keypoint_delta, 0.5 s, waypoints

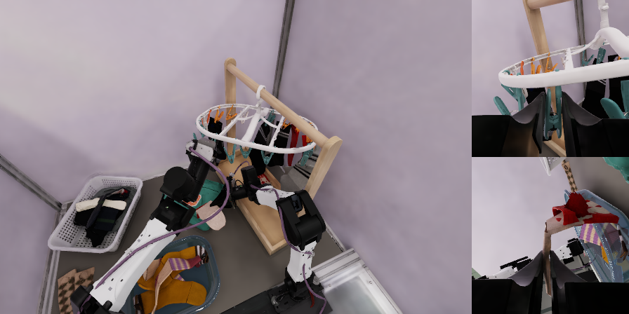R -91 749 429, -96 23 -14, 26 92 -29, 4. L -73 448 477, 32 -32 89, 94 20 -27, 17. Camera 916, 0 73 68, 100 0 0

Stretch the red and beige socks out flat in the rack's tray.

R501496500502492484499484487 L500499500494500501504503498
